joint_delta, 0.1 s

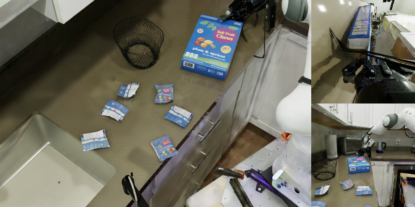R joints -38 52 -1 -79 58 75 -49, 582 -166 79, 9 97 -24, 1 24 97, 30. Camera -263 732 1202, 48 -33 -81, -56 -83 0

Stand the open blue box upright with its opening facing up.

R495481505471516500466490
